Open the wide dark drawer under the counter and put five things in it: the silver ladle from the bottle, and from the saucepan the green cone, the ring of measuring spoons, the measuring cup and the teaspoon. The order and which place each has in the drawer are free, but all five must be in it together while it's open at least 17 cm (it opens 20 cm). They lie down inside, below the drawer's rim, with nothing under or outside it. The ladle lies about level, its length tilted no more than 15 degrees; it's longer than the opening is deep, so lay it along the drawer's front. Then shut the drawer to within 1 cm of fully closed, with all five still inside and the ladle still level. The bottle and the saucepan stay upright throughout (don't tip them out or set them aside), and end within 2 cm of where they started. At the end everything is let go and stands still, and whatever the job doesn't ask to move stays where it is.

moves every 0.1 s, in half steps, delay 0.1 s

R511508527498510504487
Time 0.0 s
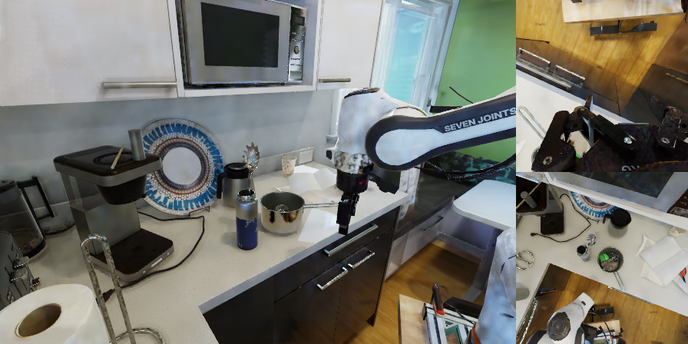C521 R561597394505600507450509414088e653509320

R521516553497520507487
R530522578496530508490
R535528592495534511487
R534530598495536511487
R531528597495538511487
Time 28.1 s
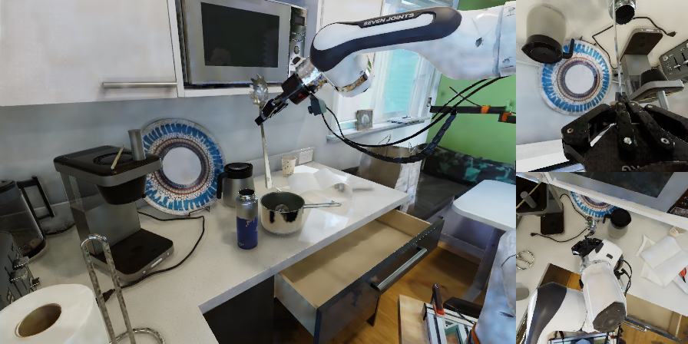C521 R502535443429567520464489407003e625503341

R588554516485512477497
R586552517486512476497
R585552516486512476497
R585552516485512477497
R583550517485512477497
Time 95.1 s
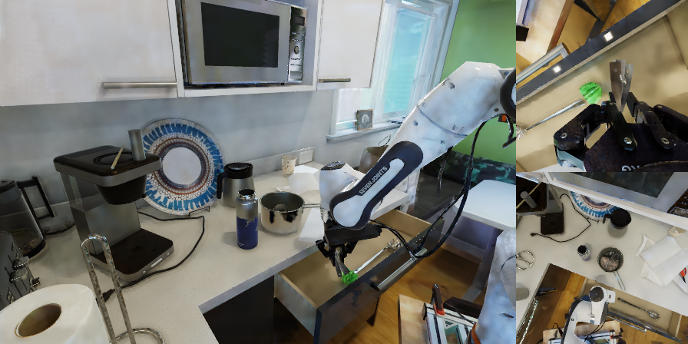C521 R568650418515599500401515493025e614505352

R490586514502500506490
R491590511
R489586512
R488580511
R488572511
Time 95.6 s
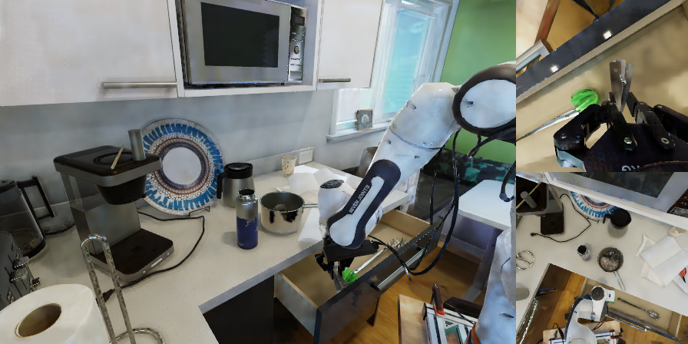C521 R568664418514599500401514492025e603509359

R487562513
R487552516
R486544519
R484536520
R483532518
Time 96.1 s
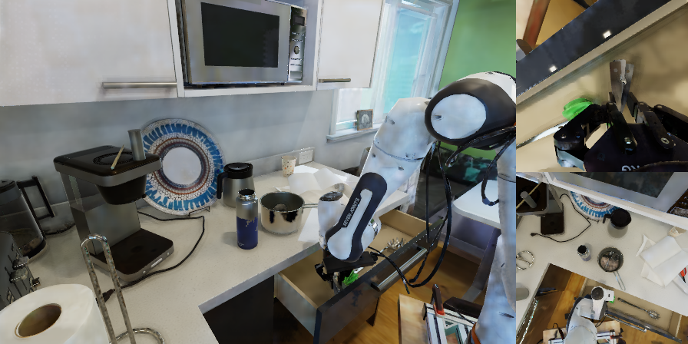C521 R568673418515599500401514492025e596514364

R483530518
R485526517503502505490
R485526517
R485524517503502505490
R484522516502502506490
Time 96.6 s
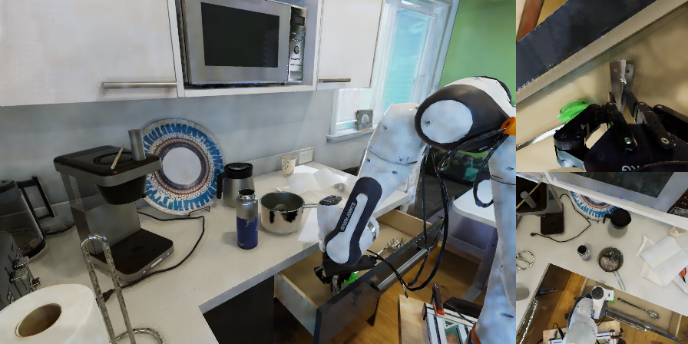C521 R568676418515599500401515492025e594516365

R484520516502502506490
R484516516502502506514
R487514516503502505513
R486512514503502505513
R486512514503502505506
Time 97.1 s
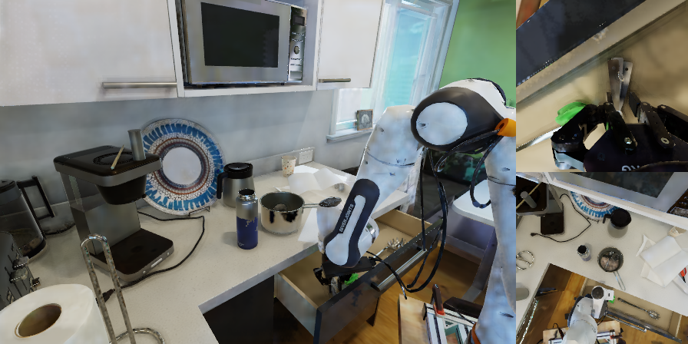C521 R568677418514599500401514492035e593516366

R489510512
R494508509
R496510505
R498508501
R499508498
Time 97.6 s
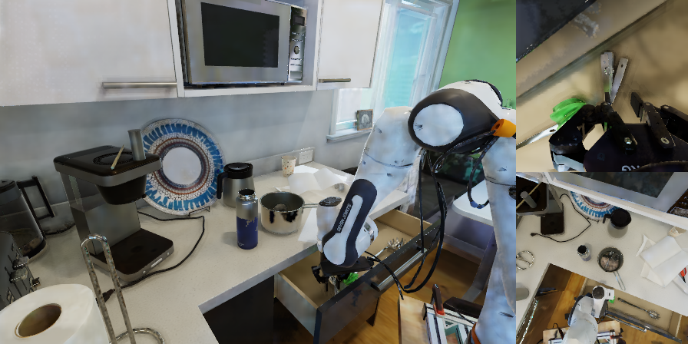C521 R566678420512599501401512493038e593517367

R501508497
R501508497
R501508497
R501508497
R501508497
R501508497
R501508497
R501508497
R501508497
R501508497
R501508497
R501508497
R501508497
R501508497
R501508497
R501458497
R501410497
R502362496
R504320492
R507348486
R513342479
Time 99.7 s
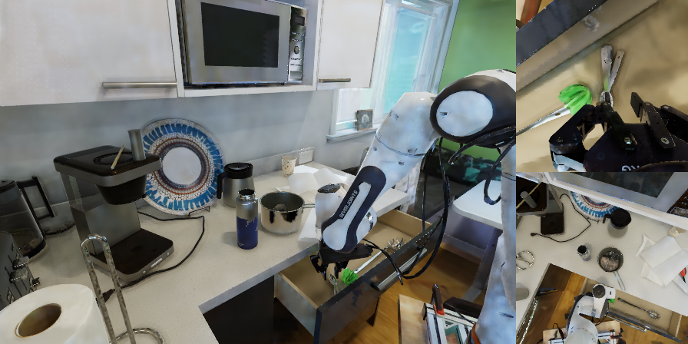C521 R564665423512599502401512492038e600512361

R519344475
R515334483499506496500
R506322494501510497500
R489326519504518499500
R477336537506524498500
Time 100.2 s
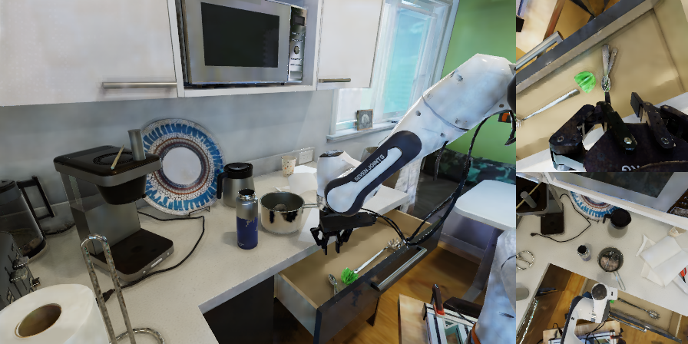C521 R562638424510600501401510493038e617504350

R467364551508528497493
R459388558507530496493
R458414559507530496491
R458432559504530495500
R468454545501526494500
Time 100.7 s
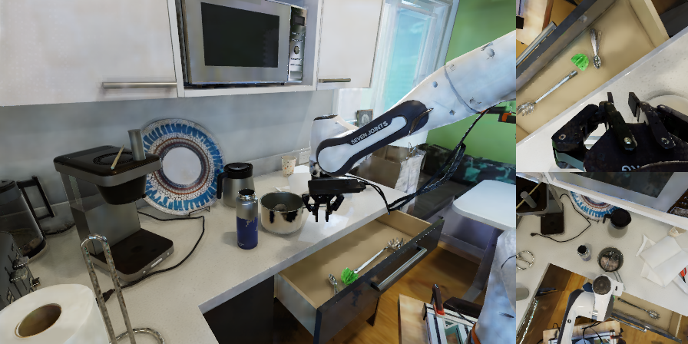C521 R554615435507600506400506507029e621504347

R464464548501528494500
R461468553502530496500
R454464562502532496500
R466470547501526497500
R464478550502528496500
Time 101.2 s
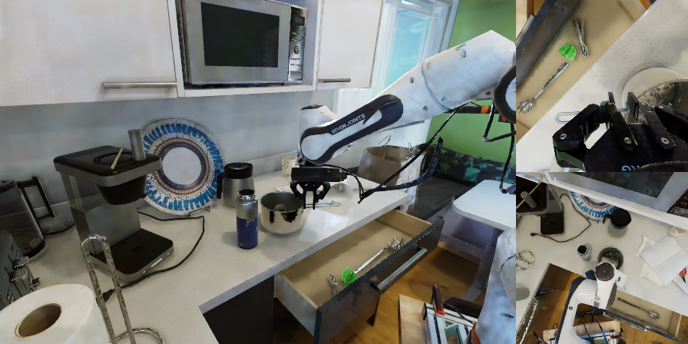C521 R545610446506599508402504520028e613506352

R463486556502530496500
R458488564503534498500
R457494569503534498500
R462498566503532498500
R469498559502530496500
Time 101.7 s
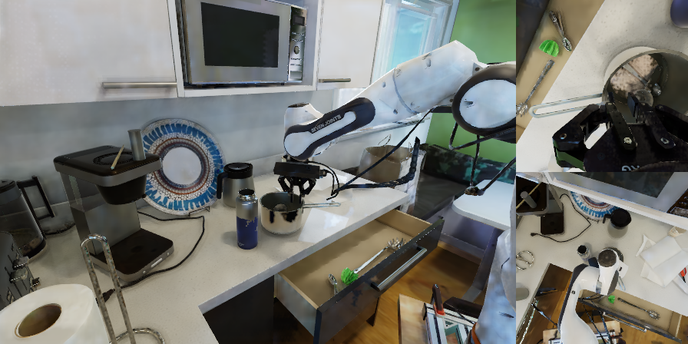C521 R535610457505599511406501533028e603510359

R477496549502526496500
R483490540502522496500
R493484529501520497500
R498482523501518497500
R502480518499516496500
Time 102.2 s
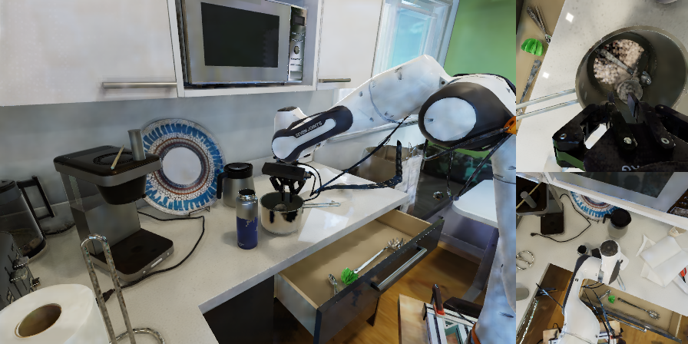C521 R529613465505599512409500541028e595515365

R504478514499516496500
R503478512499516496500
R503480512499516496500
R504480514501516497500
R507480510498514497500
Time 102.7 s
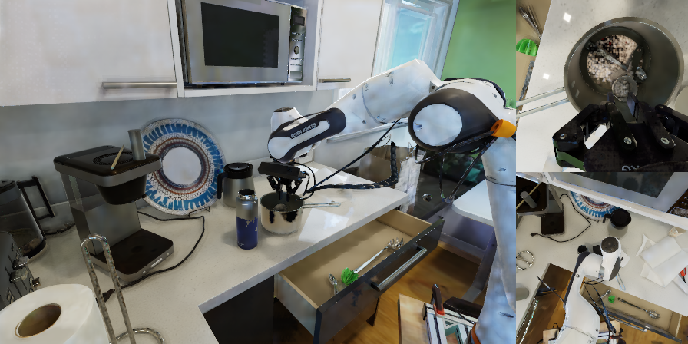C521 R526614468506599513411499545028e592517367

R511478505498512497500
R513476501498510497500
R516474499499510496500
R517474496499510496500
R517474496499510496500
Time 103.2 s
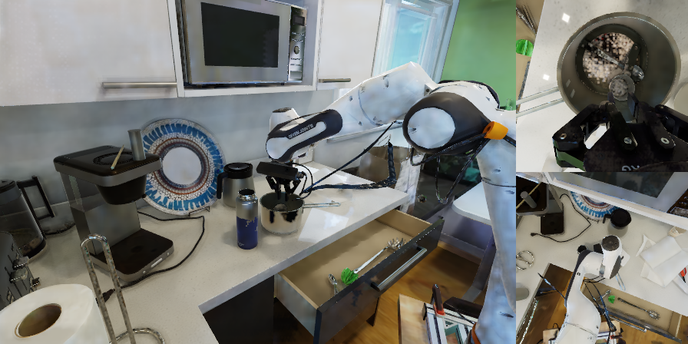C521 R525614470506599513412499547028e591518368

R514476496499508496500
R511482495
R508488494
R506494494
R504496495
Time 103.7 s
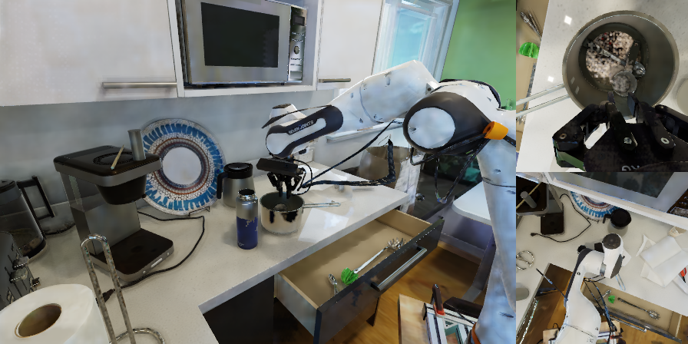C521 R527611470508599512414501550028e591518368

R505500497
R506502498
R506502498
R504502499
R503502498
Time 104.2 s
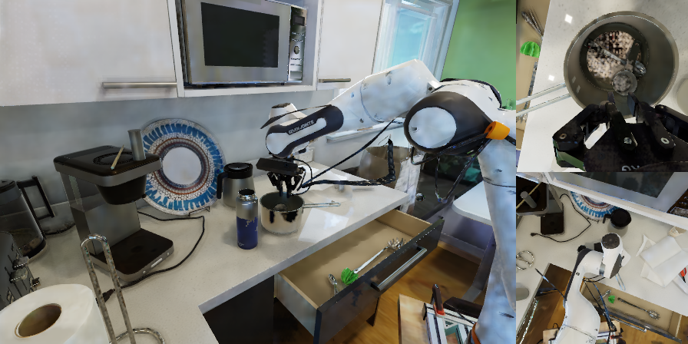C521 R527611470508599512414501550028e591518368

R502502496
hold
hold
hold
hold
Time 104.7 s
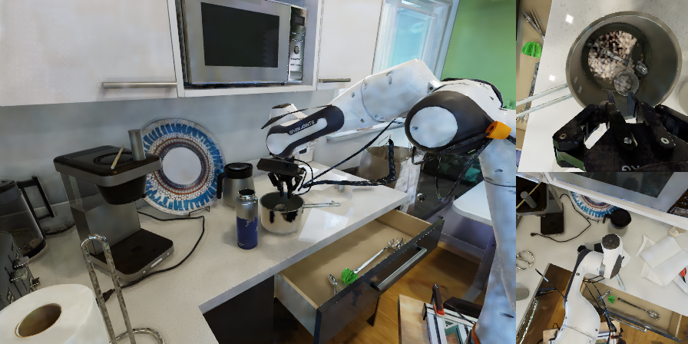C521 R528611469509599512414502550028e592517368

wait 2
R497502502
R499532506
R502560511
R504586514502500499500
R505604518
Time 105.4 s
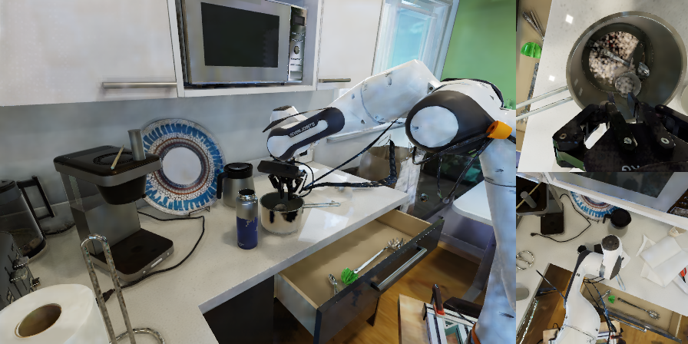C521 R528614469509599512413502550028e591518368

R504610524
R501588523
R498562523
R495536518
R494520516
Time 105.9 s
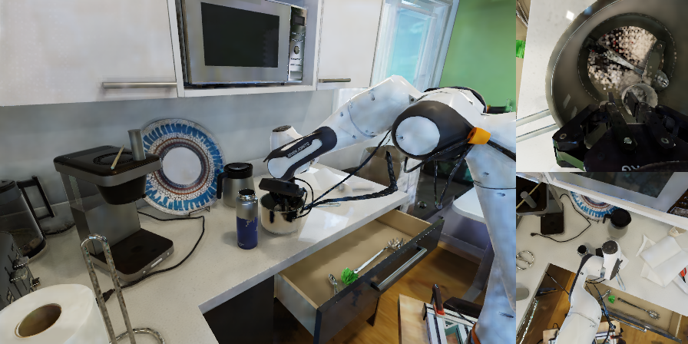C521 R530630470511599513413503550028e588521371

R493510514
R493510512
R493510512
R493510512
R493510512
R492510510
R493508507499500503472
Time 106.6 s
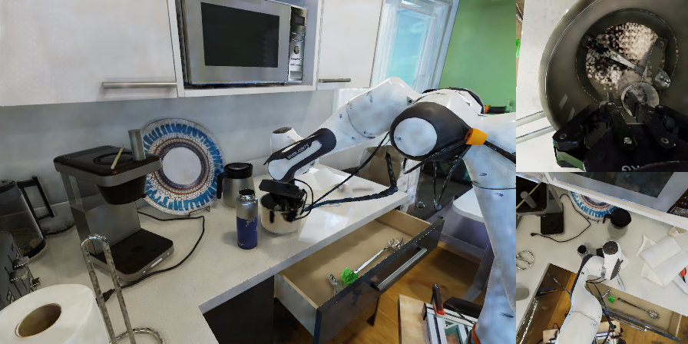C521 R530631471510599513413502550028e587522371

R492504506499500503472
R493500504499498503476
R495498503500498500486
R498500501500498500493
R499500498499498498494
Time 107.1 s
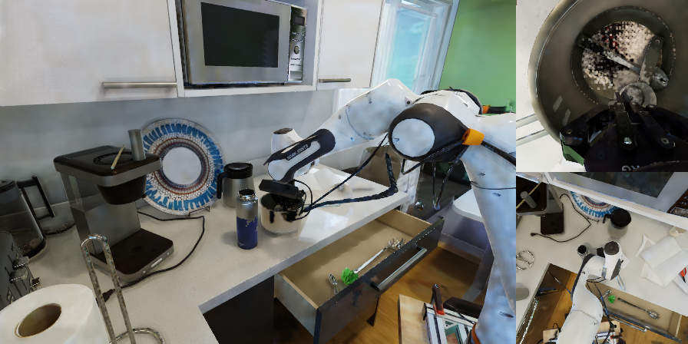C521 R529632472509599513414501551006e587522372

R498498501499498498494
hold
hold
hold
R503498498
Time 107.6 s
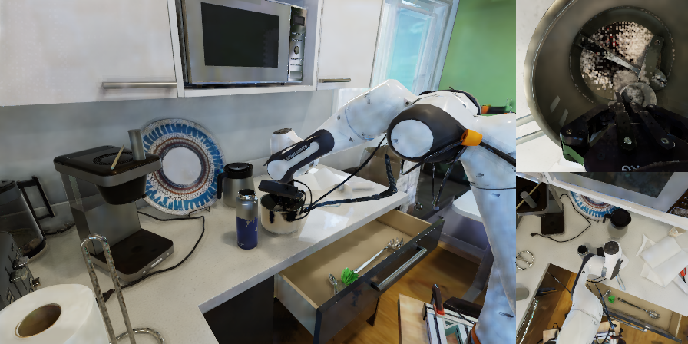C521 R529632472509599513413501550006e587523372

R504494495
R504490495
R504484495
R506478494
R506470491
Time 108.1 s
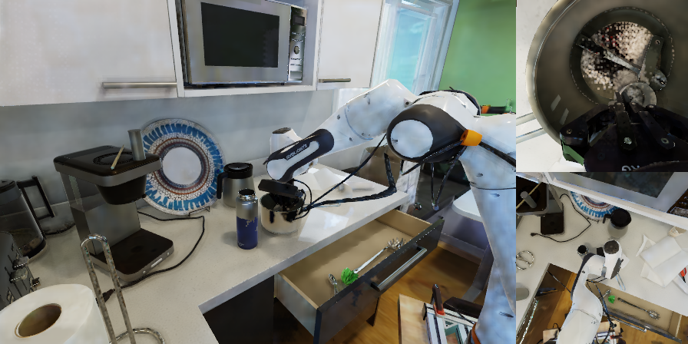C521 R529631472509599513413502550006e587523372

R508462490
R508452487
R512444485
R512436485
R513430484
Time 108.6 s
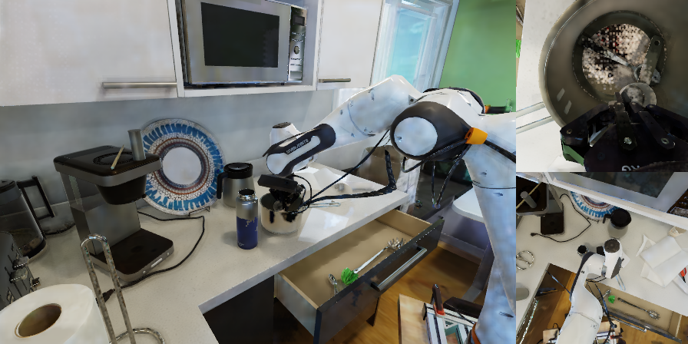C521 R528626472509599512413501550006e588521371

R514422486
R514416486
R514410488
R515408490
R514418493
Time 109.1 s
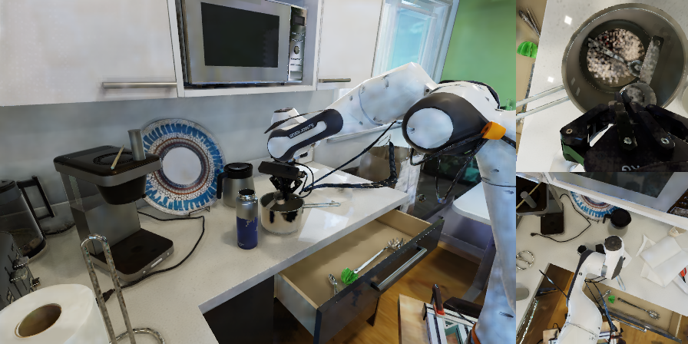C521 R528613470507599511414501550006e592518369

R517428496504500495494
R518454498504500495494
R518472498504500495494
R518486498504500495494
R516492499504500495494
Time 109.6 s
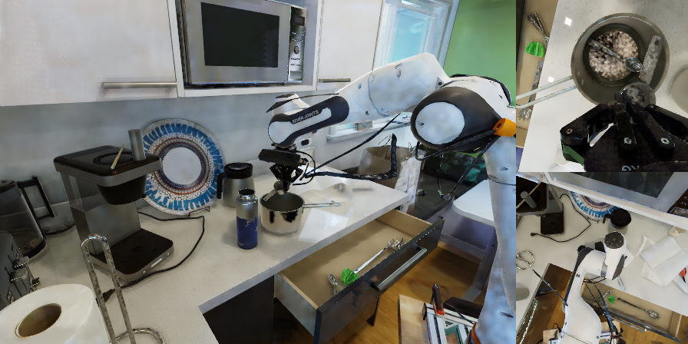C521 R528604470506599511414500550006e594516367

R516492499504500495494
R516492499504500495494
R515494497504500495494
R510494493
R507498493
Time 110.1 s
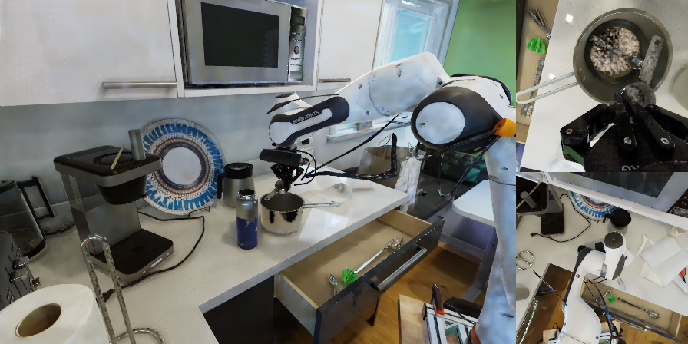C521 R529603471508599513413501550006e594516367

R504500492
R504502495
R502502496
hold
hold
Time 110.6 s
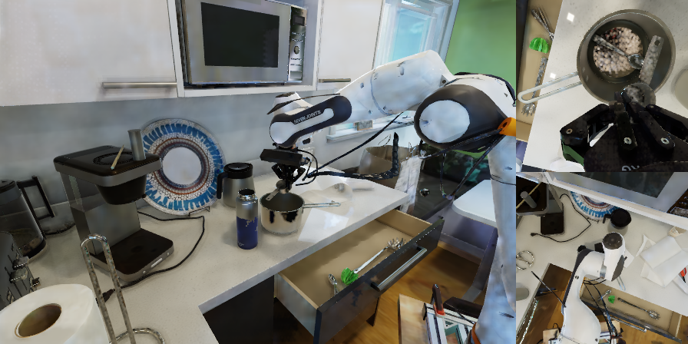C521 R531602469509599513413502550006e595515366

hold
R497500502
R498500504
R498500504
R498500504
R498500504
R498500504
R508498476498484501494
R521494448496468501494
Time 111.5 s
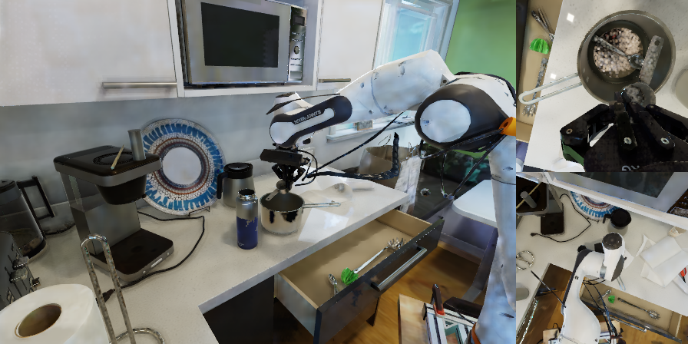C521 R531602469509599513413502550006e596515365

R531490420493454500494
R537486404491446501494
R541488396491444504494
R543492392491442504494
R545506394491442504494
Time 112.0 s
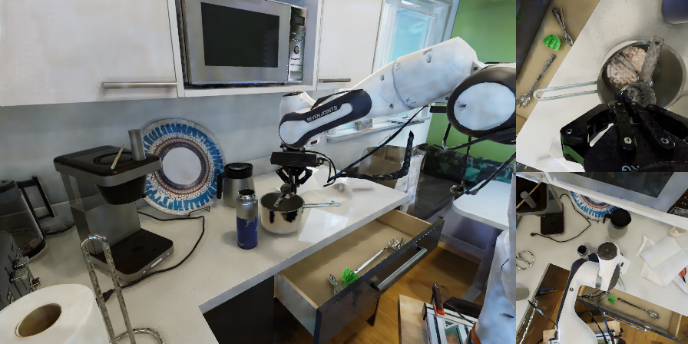C521 R535601457507599511404504527006e604509358

R544516396491442504494
R542530400492444503494
R541540406492446503494
R537548411492448503494
R536554416493450504494
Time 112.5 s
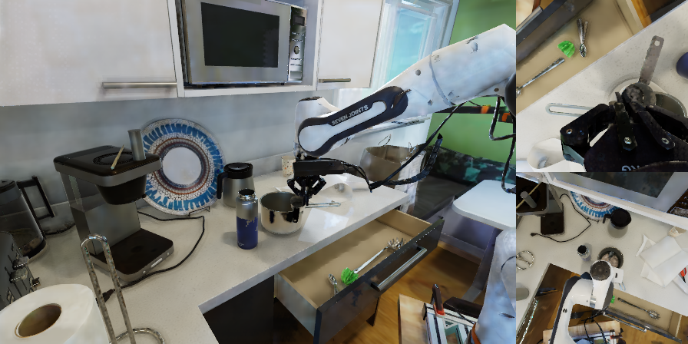C521 R542605440503600506400504495006e616504350

R533558423495452503494
R530562425495454503494
R529562428495456503494
R524568436495460503494
R523572444495464503494
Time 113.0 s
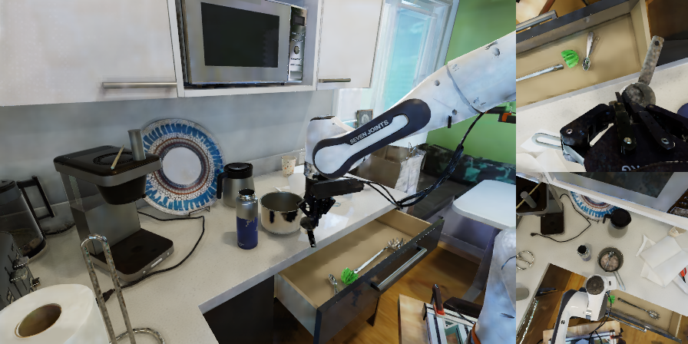C521 R548617426502600503405503469006e622503345

R520576451495466503494
R515582461496472505494
R510588472498478504494
R506592479498484504494
R500598493497490502494
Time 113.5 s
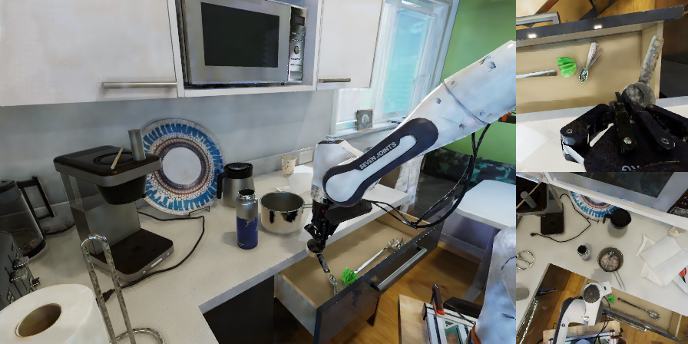C521 R552632417501600502412502453006e622503345

R496604501497494502494
R494606509497496502494
R493608512
R494610513
R493608514
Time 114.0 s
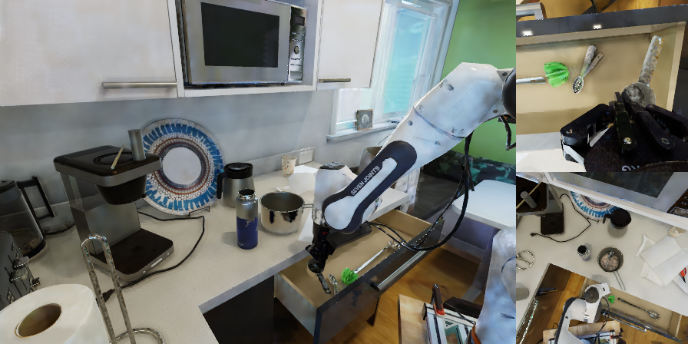C521 R552649414500600501413501451006e612505351

R493580514
R492574513
R490564514
R487552516
R488550518
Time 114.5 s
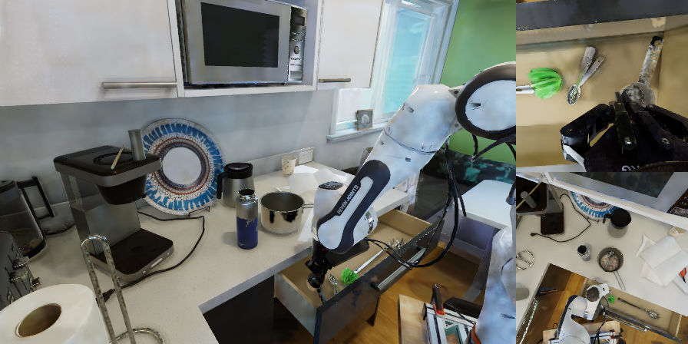C521 R553663414500600501413501451006e601510357

R489546519
R489544519
R490540521
R490536521
R490530521
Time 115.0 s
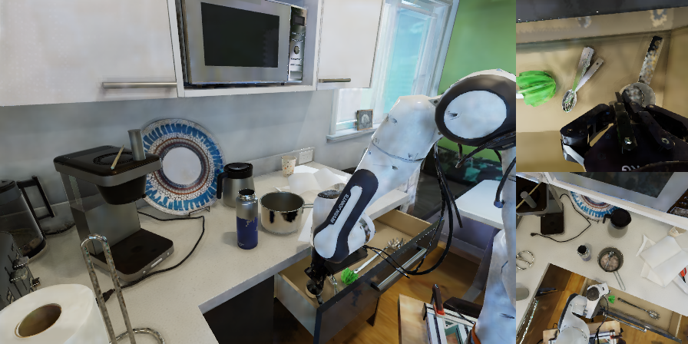C521 R553669414500600501413501451006e595513360

R492528520
R491528518
R491524518
R491522518
R491520518
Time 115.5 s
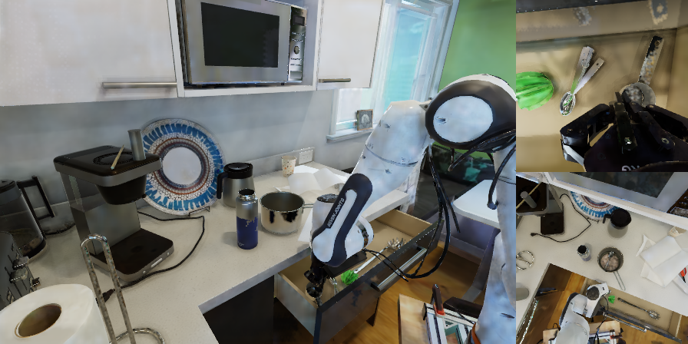C521 R553672414501600501413501451006e593514362

R491518518498498501518
R491516518498498501518
R491514518498498501517
R492512517498500501507
R491512516
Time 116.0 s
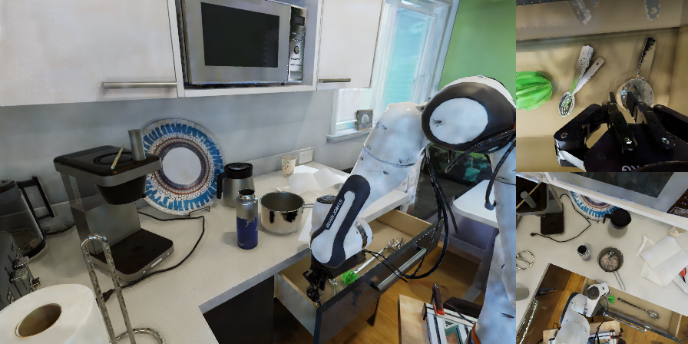C521 R553673414501600501413501450024e592515362

R493512514
R495510511
R498506504
hold
hold
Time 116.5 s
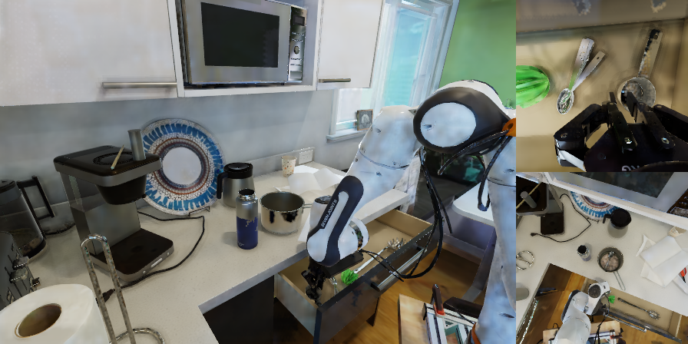C521 R552675416500600500413501450024e590517364

R501496497
R501494497
R501494497
R501494497
R501494497
R501494497
R501494497
R501496497
R502496496
R502498496
R504498495
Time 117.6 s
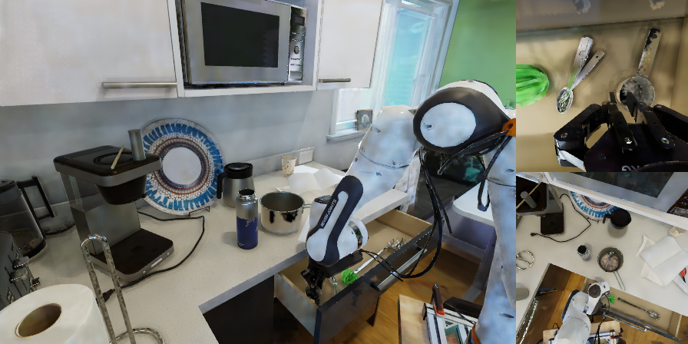C521 R551675417500600501413500450024e590517364

R505500497
R505500497
R503500498
R503500498
hold
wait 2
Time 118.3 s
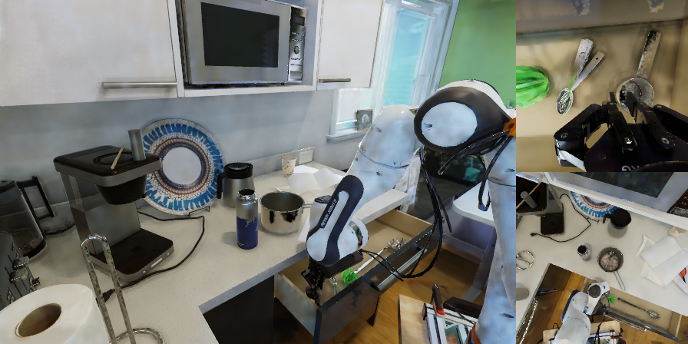C521 R551675416500600500413500450024e591516364

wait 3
R501452502
R500402500
R499358498
R498330494
R500320493
